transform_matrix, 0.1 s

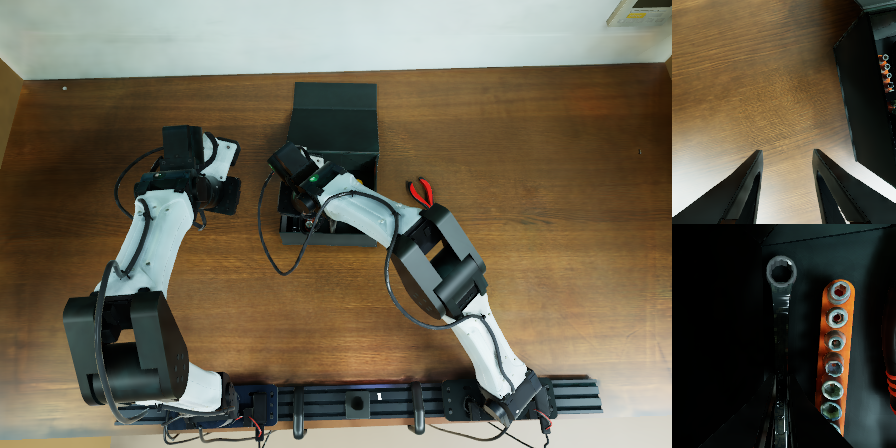R 400 119 24, 26 28 -92, -6 -95 -30, 10. L 387 248 124, 40 -10 -91, -24 -97 0, 39. Camera 23 35 914, 35 0 -94, -3 -100 -1
right matrix: 0.963 -0.060 0.263 0.400 -0.135 -0.951 0.277 0.119 0.234 -0.302 -0.924 0.024; gripper: 0.010
left matrix: 0.884 -0.244 0.398 0.387 -0.222 -0.970 -0.101 0.248 0.411 0.001 -0.912 0.124; gripper: 0.039

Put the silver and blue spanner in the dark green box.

right gripper: 0.022
left matrix: 0.884 -0.245 0.397 0.387 -0.223 -0.969 -0.102 0.248 0.410 0.001 -0.912 0.124; gripper: 0.040
